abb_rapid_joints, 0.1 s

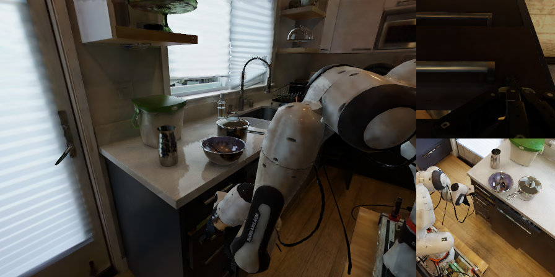R joints 48 50 -15 -125 28 201 13, 558 238 -210, 52 -1 -85, 1 100 -1, 0. Camera 158 654 417, 63 -69 -36, -74 -67 0
MoveAbsJ [48.4,50.2,-14.7,-125.4,28.1,201.1,12.9], vmax, fine, tool0;
g_MoveTo 0.0;

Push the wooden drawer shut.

MoveAbsJ [46.8,53.5,-15.5,-119.7,27.0,200.4,13.0], vmax, fine, tool0;
